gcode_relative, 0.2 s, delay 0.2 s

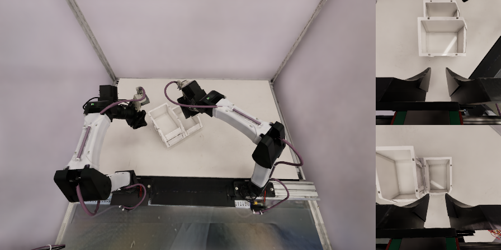R 337 26 186, 55 35 -76, 55 -84 2, 45. L 274 244 199, 40 -59 -70, -82 -57 1, 44. Camera -122 17 842, 50 2 -87, 2 -100 -1

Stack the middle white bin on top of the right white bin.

T1 G91 G1 X6.8 Y-6.9 Z-20.5 A0.1 B0.1 C-0.1 S44.4
T2 G91 G1 X0.0 Y0.0 Z0.0 A0.0 B0.0 C0.0 S43.6
